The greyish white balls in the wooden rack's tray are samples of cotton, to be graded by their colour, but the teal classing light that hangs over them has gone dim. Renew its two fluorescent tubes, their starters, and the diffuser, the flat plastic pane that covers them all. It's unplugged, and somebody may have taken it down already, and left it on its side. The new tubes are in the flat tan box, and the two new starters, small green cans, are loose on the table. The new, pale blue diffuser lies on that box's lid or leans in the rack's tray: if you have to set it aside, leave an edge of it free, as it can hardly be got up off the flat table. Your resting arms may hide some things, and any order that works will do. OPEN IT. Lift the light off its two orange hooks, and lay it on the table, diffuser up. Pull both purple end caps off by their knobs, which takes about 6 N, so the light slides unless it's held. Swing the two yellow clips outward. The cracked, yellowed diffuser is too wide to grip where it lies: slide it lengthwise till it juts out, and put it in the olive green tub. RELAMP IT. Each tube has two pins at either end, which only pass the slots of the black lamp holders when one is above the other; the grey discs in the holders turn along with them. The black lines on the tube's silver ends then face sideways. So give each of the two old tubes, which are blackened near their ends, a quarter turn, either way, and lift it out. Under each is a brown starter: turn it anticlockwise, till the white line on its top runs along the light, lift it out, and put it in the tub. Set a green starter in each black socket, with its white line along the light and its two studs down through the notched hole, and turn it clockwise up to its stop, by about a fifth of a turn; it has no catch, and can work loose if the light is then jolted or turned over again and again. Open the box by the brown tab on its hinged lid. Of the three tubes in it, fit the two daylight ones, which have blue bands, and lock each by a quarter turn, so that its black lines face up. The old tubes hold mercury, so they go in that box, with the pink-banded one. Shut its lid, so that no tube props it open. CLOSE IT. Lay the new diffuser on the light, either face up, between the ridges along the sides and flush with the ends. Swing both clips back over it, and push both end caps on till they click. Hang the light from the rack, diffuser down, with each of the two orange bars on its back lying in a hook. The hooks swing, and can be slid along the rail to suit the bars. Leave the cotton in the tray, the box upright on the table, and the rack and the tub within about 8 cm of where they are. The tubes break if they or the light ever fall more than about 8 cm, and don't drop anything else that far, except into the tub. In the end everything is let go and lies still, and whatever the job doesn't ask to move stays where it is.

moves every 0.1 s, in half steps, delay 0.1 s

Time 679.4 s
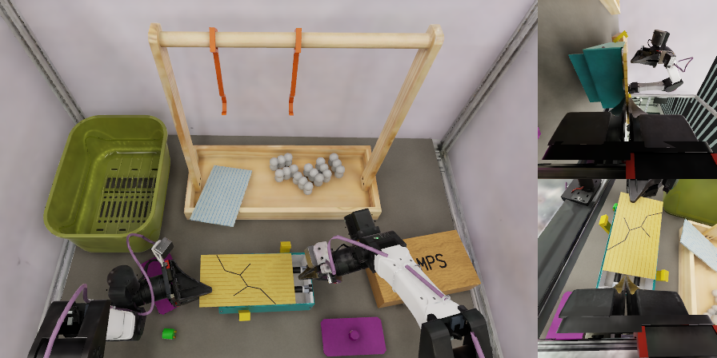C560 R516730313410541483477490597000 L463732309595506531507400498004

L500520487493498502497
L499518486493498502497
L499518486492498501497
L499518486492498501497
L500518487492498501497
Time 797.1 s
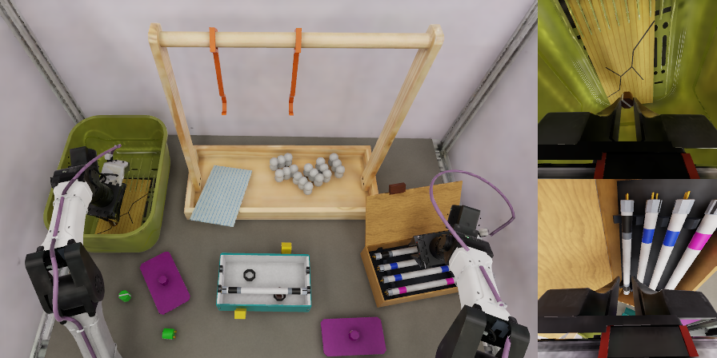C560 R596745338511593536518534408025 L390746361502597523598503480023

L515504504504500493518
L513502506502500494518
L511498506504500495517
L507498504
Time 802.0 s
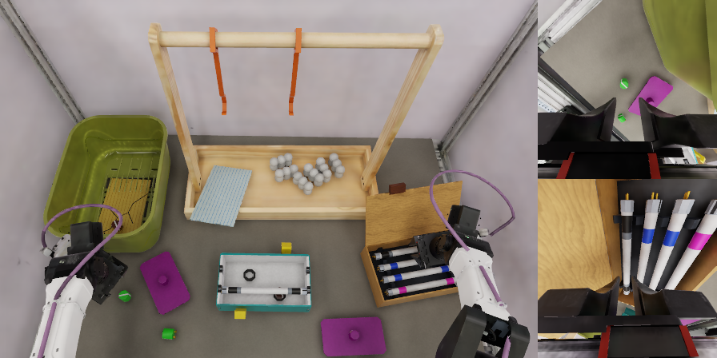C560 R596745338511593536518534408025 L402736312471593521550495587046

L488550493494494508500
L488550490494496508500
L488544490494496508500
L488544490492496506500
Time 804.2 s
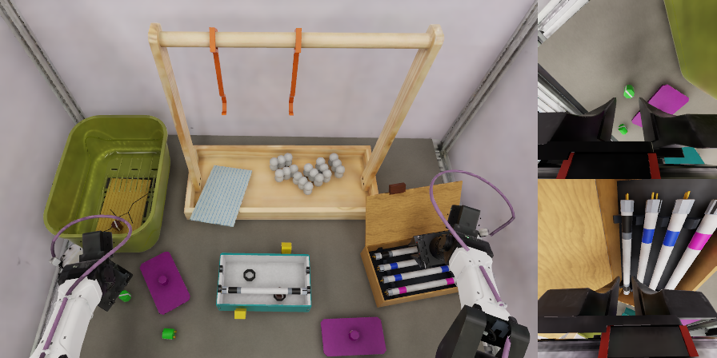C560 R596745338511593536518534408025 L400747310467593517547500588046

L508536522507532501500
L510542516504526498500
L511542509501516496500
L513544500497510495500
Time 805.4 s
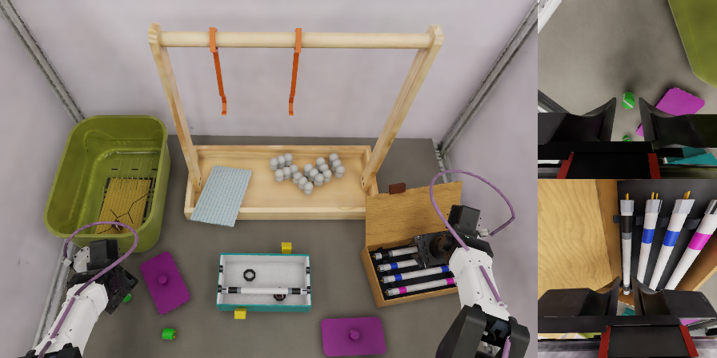C560 R596745338511593536518534408025 L401756310469593521557500582040

L504504498498502496466
L504502498498502499478
L503502497498500499478
L504502498498500499478
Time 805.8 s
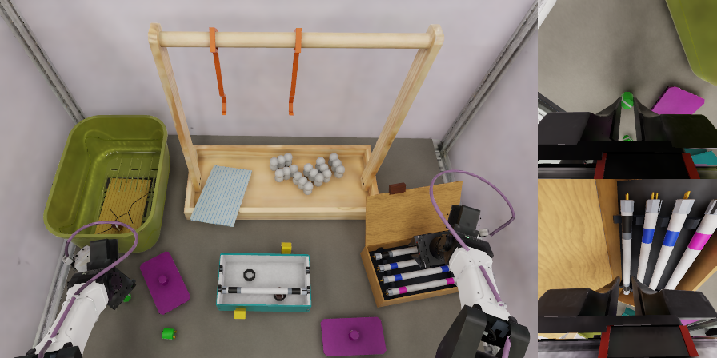C560 R596745338511593536518534408025 L401756311470593522558500581023

L502484491497500497490
L503464487494500498490
L502444491496500499490
L500424500502500501490
L495430509507498504490
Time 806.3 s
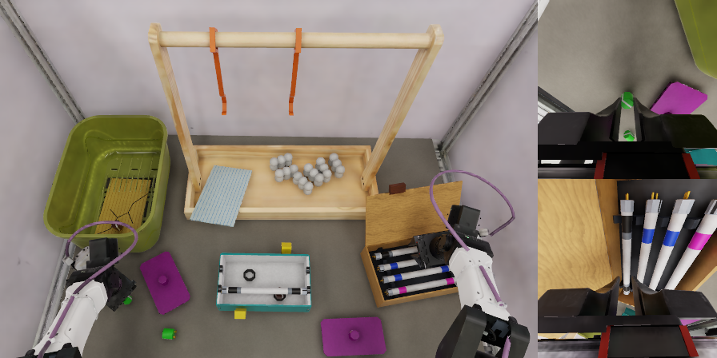C560 R596745338511593536518534408025 L402754309472594519559501581023

L494448508507498504490
L494470501
L496478499
L495478503
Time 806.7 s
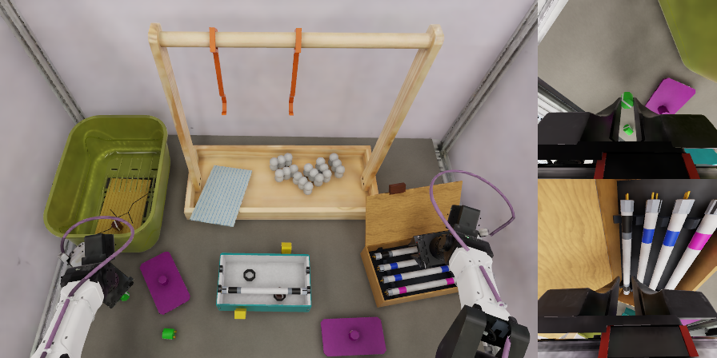C560 R596745338511593536518534408025 L402749310472594520559500581023

L495478506
L492478509505498504490
L492480509505498504490
L493488505
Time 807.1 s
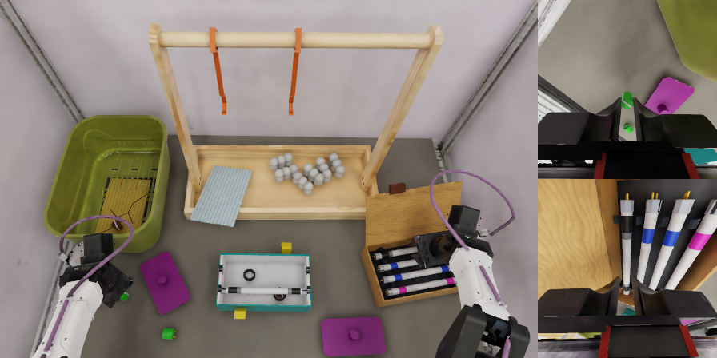C560 R596745338511593536518534408025 L402747310472594521559499581023

L496498499
L497502497
L497502497
L496502499
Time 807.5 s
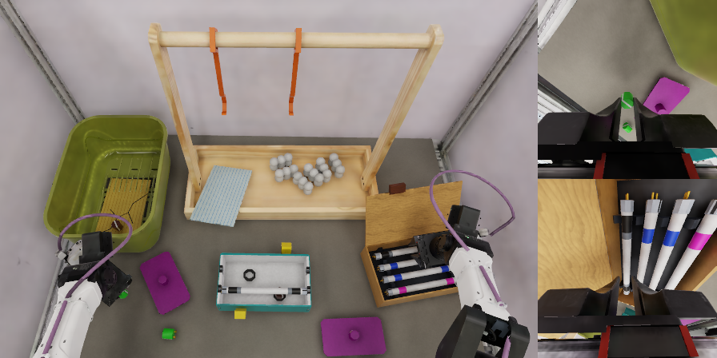C560 R596745338511593536518534408025 L402746310472594521559499581023

L497502497
hold
hold
hold
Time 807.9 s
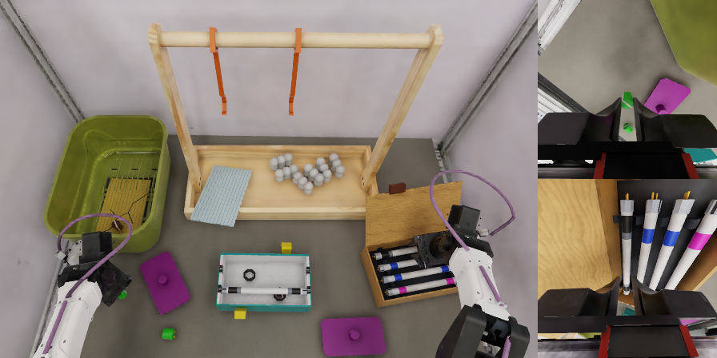C560 R596745338511593536518534408025 L402746310471593521559500581023

hold
R502500478488500495500 L525486492495498496490
R505500457478502492500 L548468483492494494490
R508498437469502487500 L568452478489492491490
R512494448475502487500 L551456483492490494490
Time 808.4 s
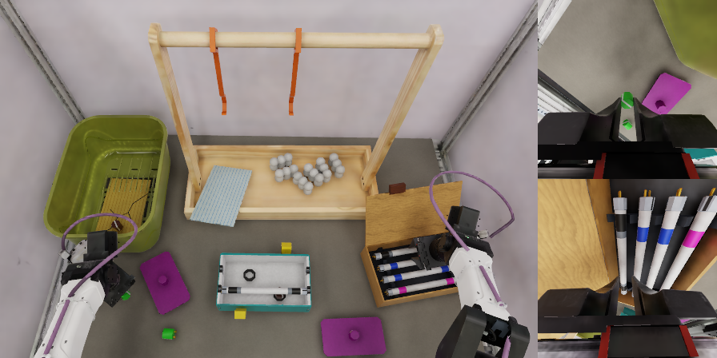C560 R596746335511594531517529406025 L406744310472594519559501580023

R515482450476500482500 L550456487495490493490
R518470453478500479500 L553456492497492495490
R519462449476498475500 L566448502498496493490
R519476461482498477500 L576446511501498493490
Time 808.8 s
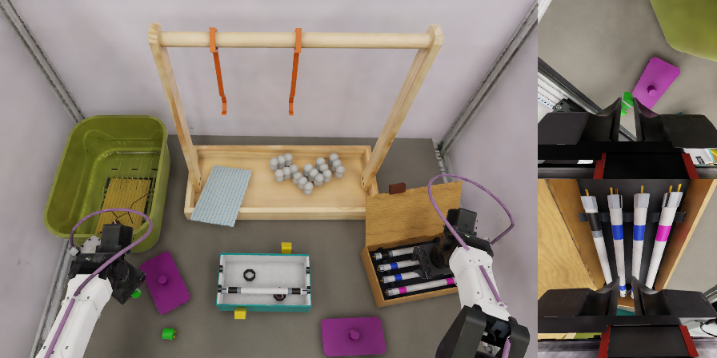C560 R597747326517597517516514402025 L416736310475595519559500581023

R519494474487498484500 L578454513501496493490
R520512485493498489500 L579466508496496492490
R518512491495498491500 L554482501494496495490
R514512493495498493500 L554484504494496495490
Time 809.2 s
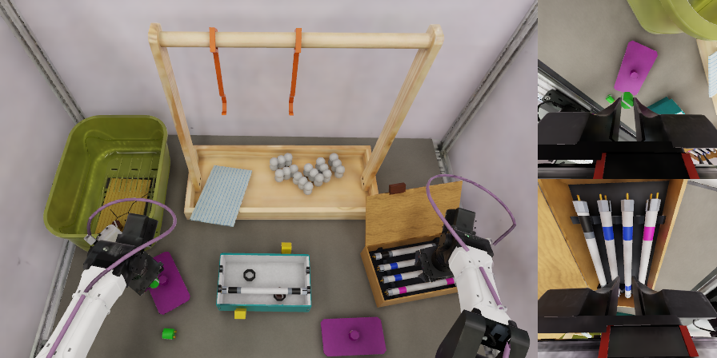C560 R598746324521597513517510402025 L428729313478595522562495579023

R509510492495498493500 L561486504495496493490
R508512491494498495500 L579480511498500493490
R508510491494498495500 L563486508498500493490
R508510491495498496500 L563490508498498493490
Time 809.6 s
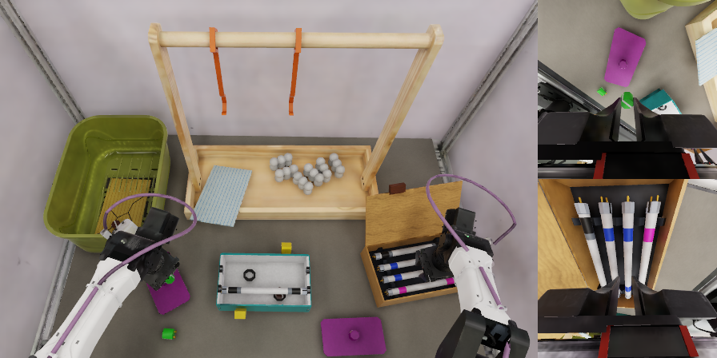C560 R599746324522597513517510402025 L438726315481595523563494577023

R506510492495498496500 L566492508495498493490
R505508494 L583490512496502492490
R504504495 L569494511496502492490
L568498509496500492490
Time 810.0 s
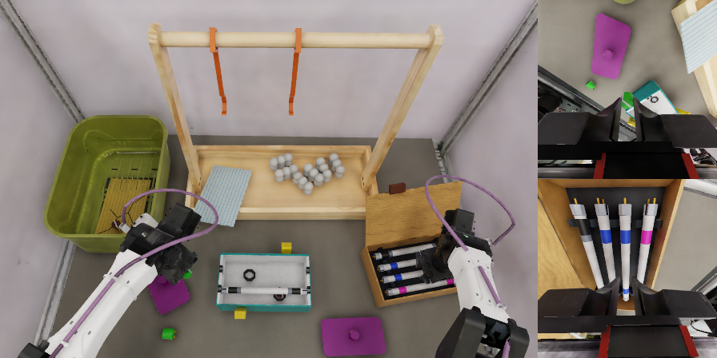C560 R599747323523597512518507402025 L448723318484596525565491576023

L572500508496500492490
L588500513496502489490
L575504507495504491490
L573510509496502489490
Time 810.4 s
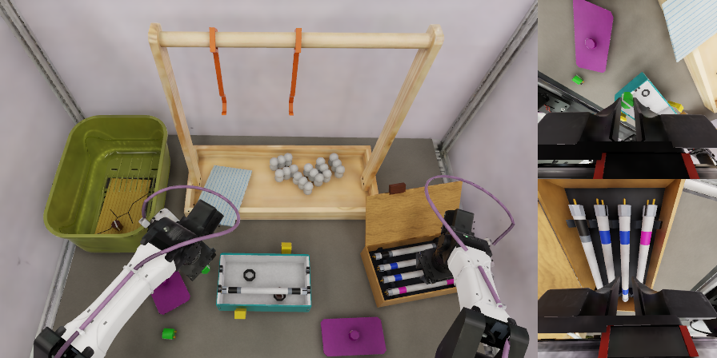C560 R599747323524596511519507402025 L459723320487596527567489574023

L576514509496502489490
L591516516497504487490
L582516514497504487490
L582524517499504486490
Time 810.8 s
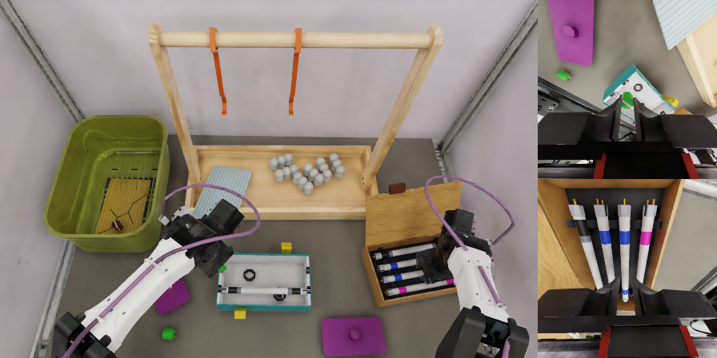C560 R600747323524596511519507402025 L469724322490596527568487572023

L581532518500504484490
L590536523503504484490
L574530517502504486490
L559538510500504487490
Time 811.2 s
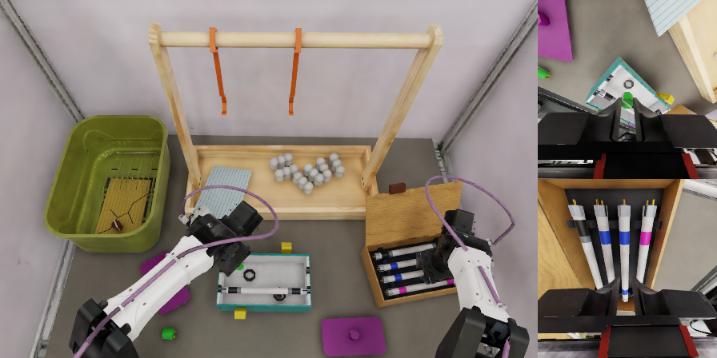C560 R600747323524596511519507402025 L479729324493596528570485570023

L540542508499502489490
L532548503499502492490
L523550498495502493490
L514552493493502496490
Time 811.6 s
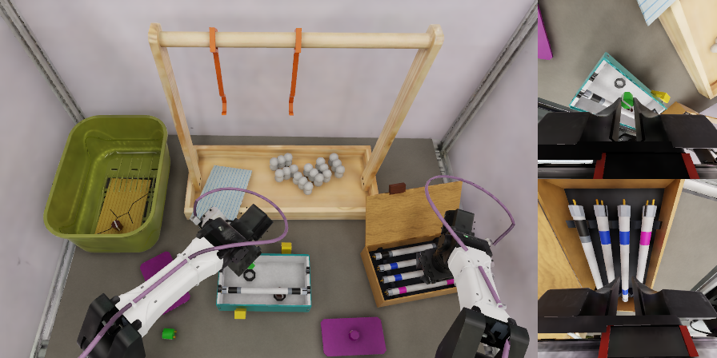C560 R600747323524596511519507402025 L484733325497595531570481568023

L511546493494500495490
L508544491493500496490
L505544488493500496490
L506538489493500496490
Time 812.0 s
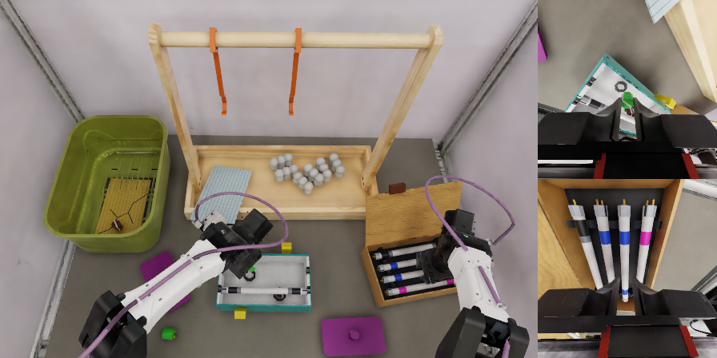C560 R600747323524596511519507402025 L484737325497595530570481568023

L505540488493502496490
L505536488493502496490
L505534488493502496490
L506528489494502498490
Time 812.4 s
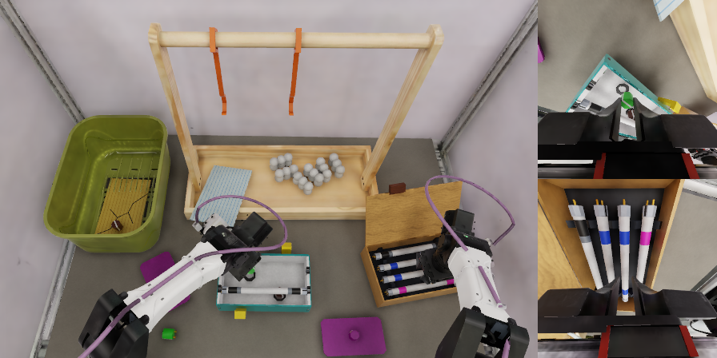C560 R600747323524596511519507402025 L484740325497595530570481568023

L508522491494502498490
L508520491494500498490
L505520491494500498490
L503520490494500498490
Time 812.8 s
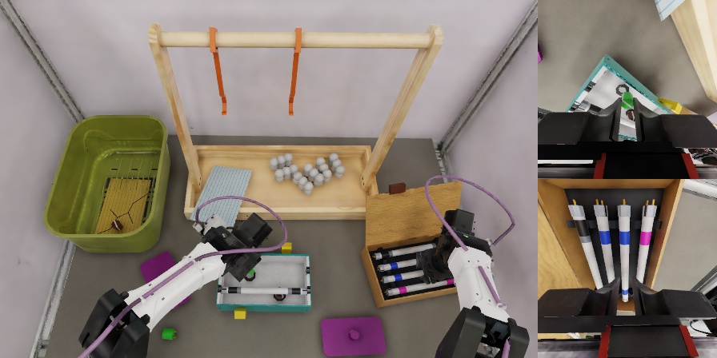C560 R600747323524596511519507402025 L484741325497595530570481568023

L503520490494502498490
L503518490494502498490
L505512494494500498490
L505506497
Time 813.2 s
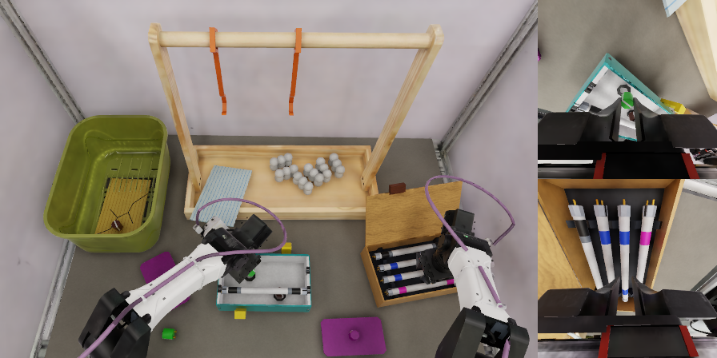C560 R600747323524596511519507402025 L484742324497596529570481568023

L503504497
hold
hold
L499496502
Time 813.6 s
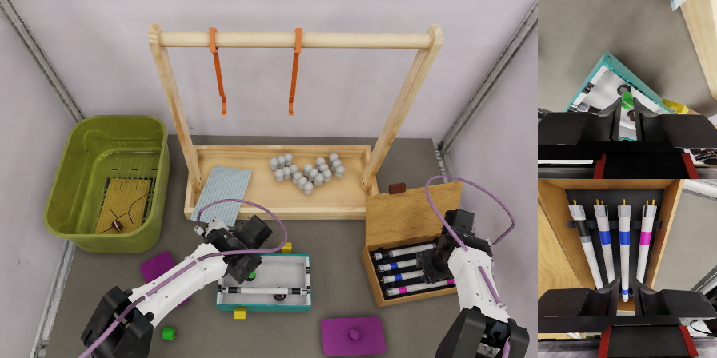C560 R600747323524596511519507402025 L485744323498596527570482569023

L499496502
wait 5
R498504496490500500500 L500500500
R496506489480502496500 L500502500499502502490
R497508500477500496500 L500506497
R503508515477500494500 L500508497
R505506519484500494500 L500512497497502503490
R505502512489500494500 L500516497
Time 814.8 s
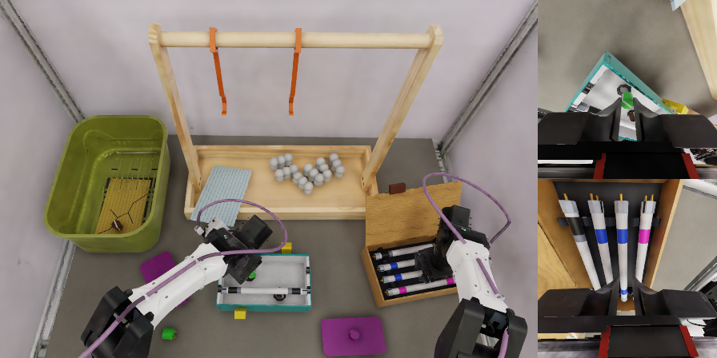C560 R599749323523597504519499402025 L485744323498596527570482569023

R506500502492502494500 L498520499496502505490
R507498504495502493500 L500522500495502506490
R515508510498500493500 L500518500496502505490
R518518515501500493500 L500512500
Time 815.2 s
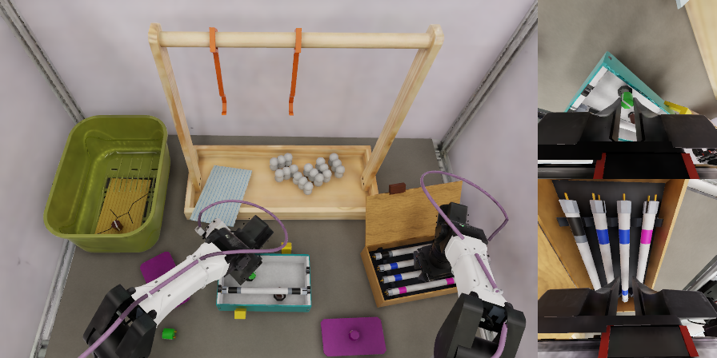C560 R599749323523597502519498402025 L484745323497597526570484569023

R519528511499500494500 L496506502499500502490
R517534504497500495500 L492506504
R513530500495500496500 L489506504499498502490
R511526496494500498500 L489508501
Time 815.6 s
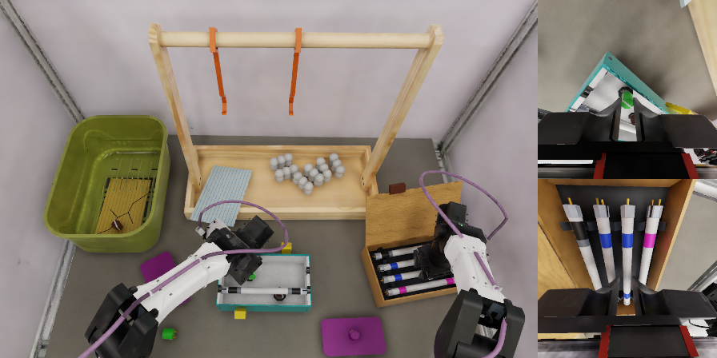C560 R600751324524597503519498402025 L484746323496597525571485569023

R511522493494500498500 L486508501
R508518494495500496500 L484508500497498503490
R508518494 L483508502
R506518492494500498500 L479508501
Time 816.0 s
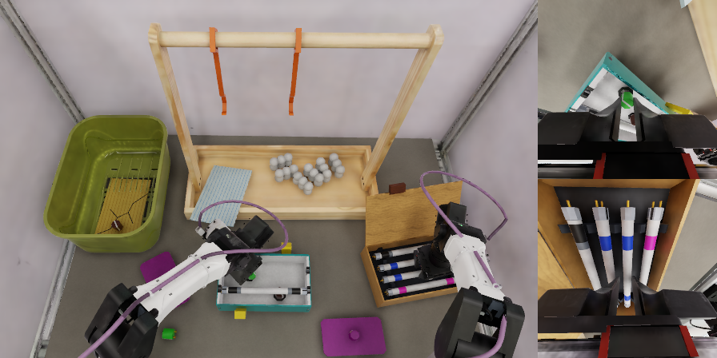C560 R600751324524597502518498402025 L484746323496597525570485569023

R505516494494500498475 L482508500
R505510497496500499475 L483508499
R504504498498500499484 L486508498
R504502498498500499485 L487508497
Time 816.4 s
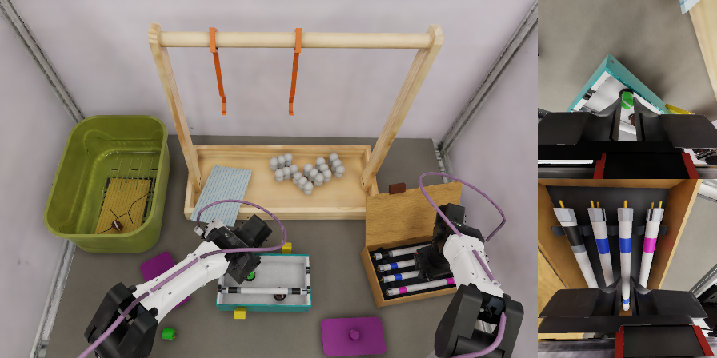C560 R601753324525597501518496402015 L483746324496597525570485570023

R504502498498500499485 L487506497
R504502498498500499485 L487508497
R495486488494500501490 L487508497
R484468479490498502490 L487506497
R487452484492498501490 L487508494498498512490
R491440492497498500490 L485508493496498517490
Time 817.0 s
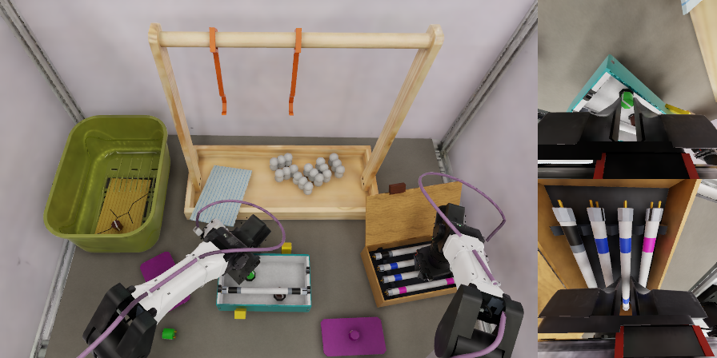C560 R600753323525597499518495402015 L483746324497597525569484570023

R496432502 L486506491498498522490
R497434510507500498490 L486506491498498522490
R498436514510500498490 L486506491499498523490
R497446513510500498490 L491506495500498526490
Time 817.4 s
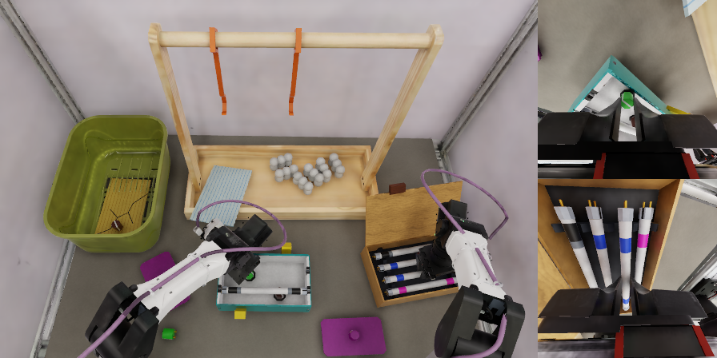C560 R600749322524597496518492402015 L483746323494597525570486571023

R497454510510500498490 L497504495498500527490
R495460509508500496490 L498504496498500527490
R497460510510500498490 L503506497500500526490
R495462512510500498490 L507506498501500524490
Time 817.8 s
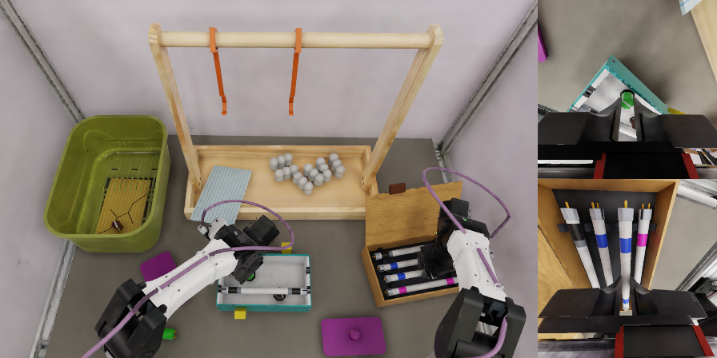C560 R601747322525597497518492402015 L483746323485596524571493570023

R495462512508500499490 L508506499501498521490
R495466512508500499490 L506506499500498516490
R495476509 L506506499501498511490
R495492503 L506506499502498507490
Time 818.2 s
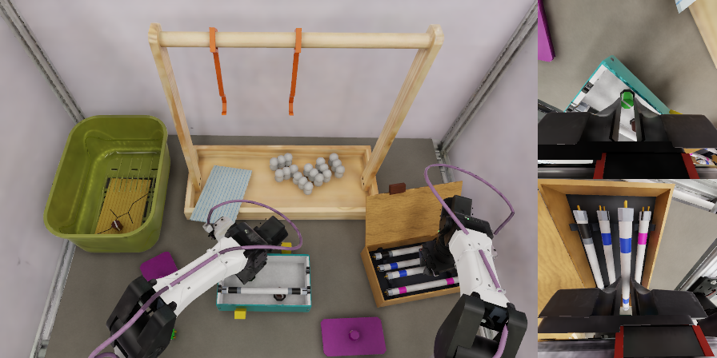C560 R601742324526596501519496402015 L484746323479595524571498570023

R496502499 L506506499502498507490
R497506500 L506506499501500506490
R499506502 L506506499
R499506502 L504506498
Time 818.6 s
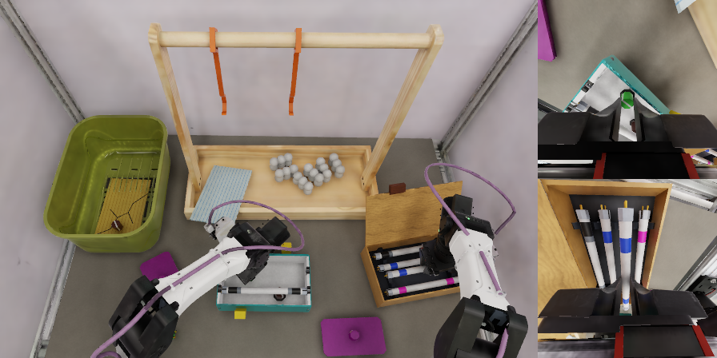C560 R600742324526597501518496402015 L484746323477594525571499570023

R499506502 L503506500
R499506502 L503506500
R499506502 L503506500
R497506500 L503506500
R497504500 L503506500
R497504500 L503506500
R498504499 L503506500
R498504499 L501506498
R500504500 L501506498
L501506498
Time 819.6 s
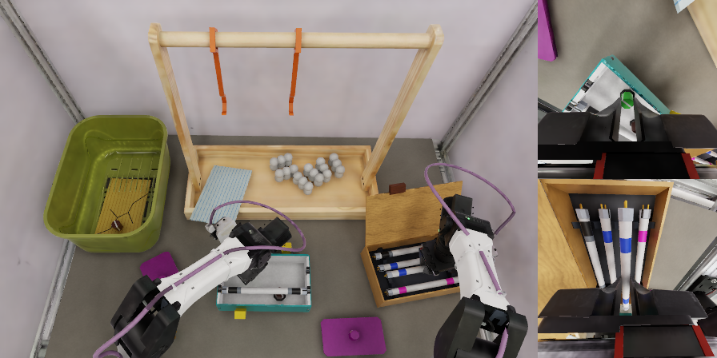C560 R600742324526597500518496402015 L484746323476594525571499570023

L501506498
L501506498
L501506498
L501506498
L506506502498516499490
L511506506498534499490
L511506506498550499490
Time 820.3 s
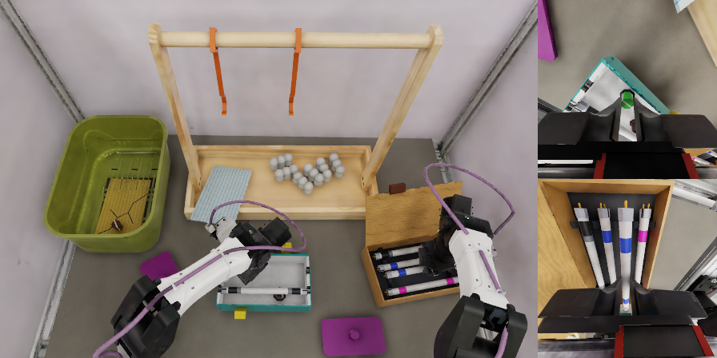C560 R600742324525597500518495402015 L484746323476594525572500569023

L511506509501560498490
L512506507501564496490
L514506509501568496490
L516506508501568496490
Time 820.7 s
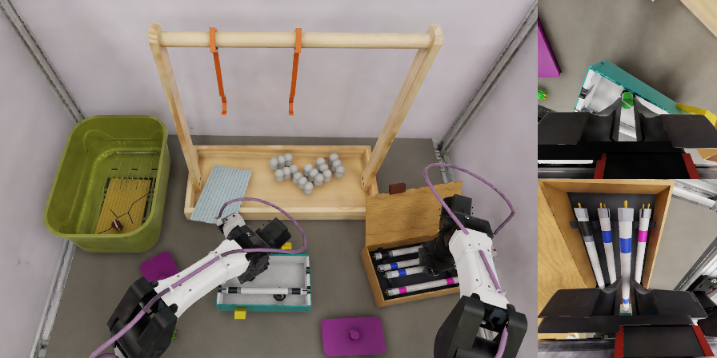C560 R600742324525597500518495402015 L484746324481594529587502550023

L518506507499570494490
L519506505501570493490
L519506505499570492490
L517506504499568492490
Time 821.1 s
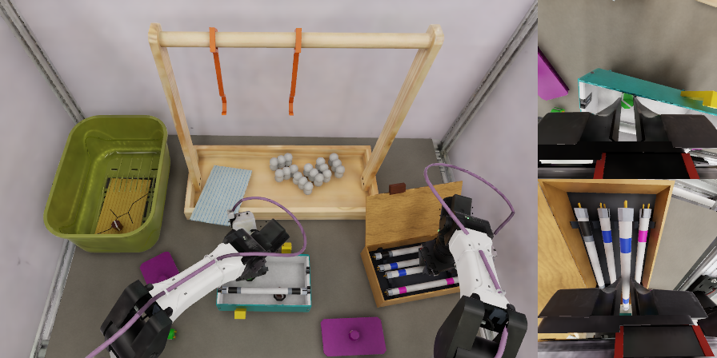C560 R600742324525597500518495402015 L485746324489593534597504522023

L517506504499568492490
L516506503499566492490
L517506501499570494490
L515506497498574496490
